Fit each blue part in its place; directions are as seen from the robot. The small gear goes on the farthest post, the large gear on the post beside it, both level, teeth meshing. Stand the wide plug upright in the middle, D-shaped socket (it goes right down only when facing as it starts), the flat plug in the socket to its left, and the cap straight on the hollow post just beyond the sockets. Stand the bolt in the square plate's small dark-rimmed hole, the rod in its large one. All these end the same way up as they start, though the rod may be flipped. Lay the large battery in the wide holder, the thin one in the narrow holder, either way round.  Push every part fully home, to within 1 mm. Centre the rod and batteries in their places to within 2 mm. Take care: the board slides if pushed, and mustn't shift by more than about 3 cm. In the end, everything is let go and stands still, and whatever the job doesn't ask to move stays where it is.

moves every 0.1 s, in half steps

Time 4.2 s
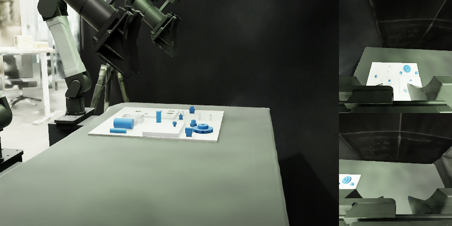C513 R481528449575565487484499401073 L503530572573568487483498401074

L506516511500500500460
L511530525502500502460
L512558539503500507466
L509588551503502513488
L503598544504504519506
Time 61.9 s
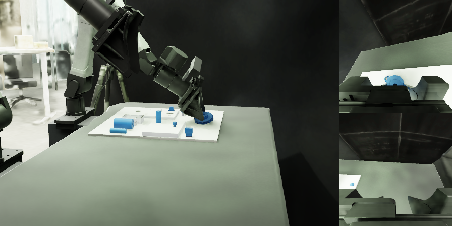C513 R481528449575565487484499401073 L528579569583555505485531406049

L502496498
L502496498
L502496498
hold
L502496498
hold
hold
L502496498
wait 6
L502496498500500500460
L502498500500500500460
L502496500500500498466
L502498500500500498471
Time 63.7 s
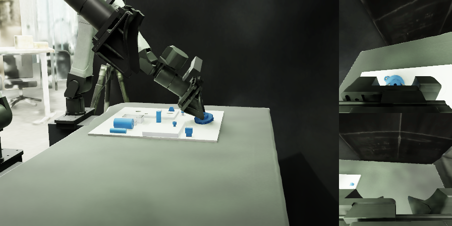C513 R481528449575565487484499401073 L528579569583556505485531406030

L502498500500500498471
L502498500500500498471
hold
hold
hold
hold
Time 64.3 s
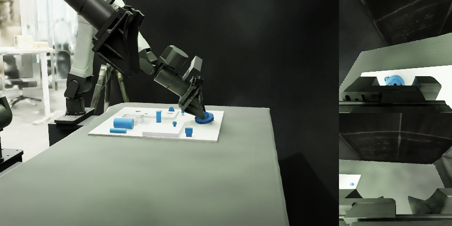C513 R481528449575565487484499401073 L528579569583555505485531406030

L500494500
L502486500499500496490
L504474499497500493490
L504464499498500491490
L503438503495498493490
L501414506493498494490
L503420523481494502490
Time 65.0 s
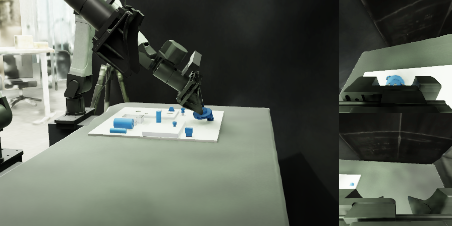C513 R481528449575565487484499401073 L527573569582557504485530406030

L507436536470490506490
L503464554463486510490
L495484552460486514490
L496486528467492509490
L501486515472496504490
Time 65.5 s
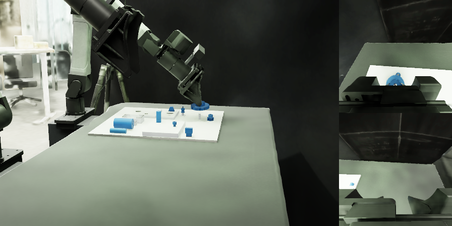C513 R481528449575565487484499401073 L525571579575566502492511401030

L504488509477496501490
L501494516479496504490
L501496513485496503490
L503500507490498500490
L503504503494498501490
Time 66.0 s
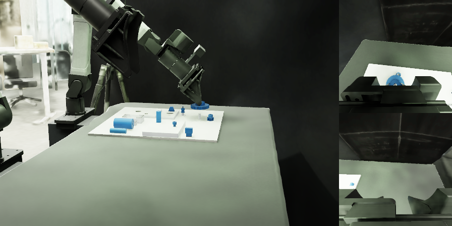C513 R481528449575565487484499401073 L525571581574567497493502400030

L503512505
L501514506
L499520506
L496524507
L494524507
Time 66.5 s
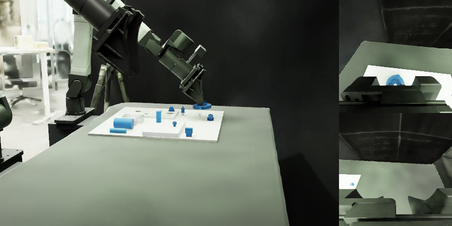C513 R481528449575565487484499401073 L527571580576565496494502400030

L490526508499498506490
L488524508499498506490
L488522508499498506490
L486524507499498506490
L486524507499498506490
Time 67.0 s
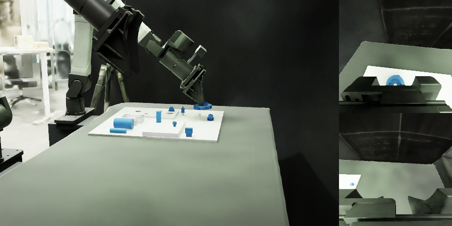C513 R481528449575565487484499401073 L527571580576565496494502400030

L486522507498498508490
L489518506499498506490
L491510502
L492506500
hold
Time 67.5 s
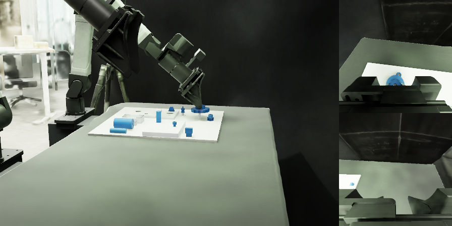C513 R481528449575565487484499401073 L526574581575567496494501400030

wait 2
L498504502502502502490
L495508503505504505490
L493512503505504505490
L497512503503504503490
L500514502503504503490
